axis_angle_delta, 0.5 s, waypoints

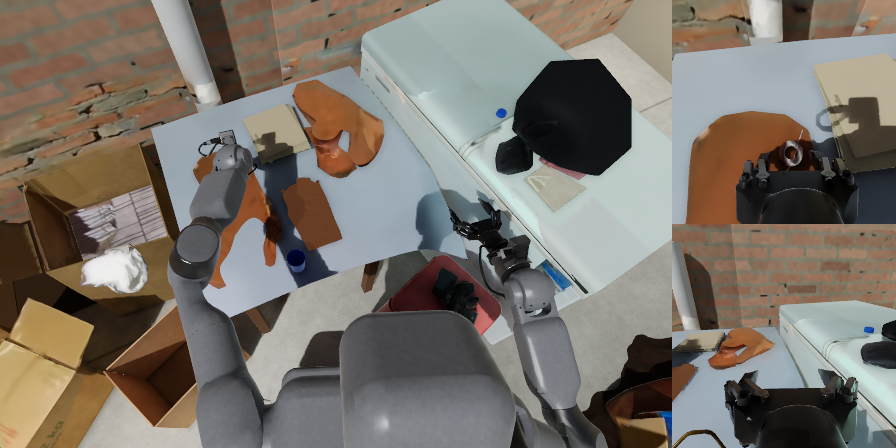R 540 -328 201, 92 25 -29, 26 -96 1, 88. L 825 340 18, 56 15 -82, 27 -96 0, 55. Camera 8 52 1175, 45 -3 -89, -4 -100 1

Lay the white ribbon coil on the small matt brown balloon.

right gripper: 8.8
left position: -0.1 0.0 -0.1; rotation: 0.10 0.90 -0.42 0.2; gripper: 4.1
